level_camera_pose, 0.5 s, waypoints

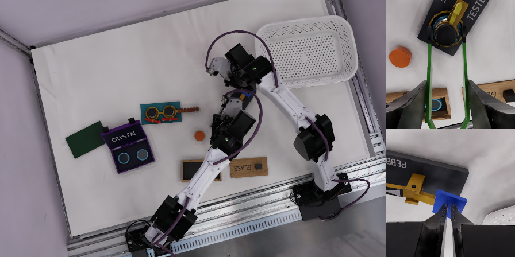R 180 1247 257, -16 99 6, 35 0 94, 0. L 111 1229 85, 3 94 34, 100 -1 -8, 50. Camera 1322, 0 100 9, 100 0 0
R545812314484599506535500594000 L528807271503594534600499492050

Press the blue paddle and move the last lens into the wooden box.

R546817314484599506535500594000 L528806271504593535600499492039
